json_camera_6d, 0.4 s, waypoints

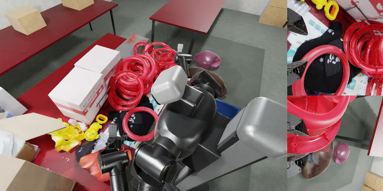R 397 -366 1493, 41 -18 89, 91 15 -38, 40. L -164 258 1002, 3 -13 99, 100 3 -3, 58. Camera 1104, 0 -61 -79
{"right": {"position": [0.397, -0.366, 1.493], "rotation": [0.065, -0.971, -0.228, 0.911, 0.151, -0.384], "gripper": 0.040}, "left": {"position": [-0.164, 0.258, 1.002], "rotation": [0.030, -0.991, -0.132, 0.999, 0.034, -0.026], "gripper": 0.058}}

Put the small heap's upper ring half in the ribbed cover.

{"right": {"position": [0.399, -0.419, 1.417], "rotation": [-0.240, -0.945, -0.221, 0.757, -0.039, -0.652], "gripper": 0.023}, "left": {"position": [-0.164, 0.258, 1.002], "rotation": [0.032, -0.991, -0.132, 0.999, 0.035, -0.026], "gripper": 0.059}}
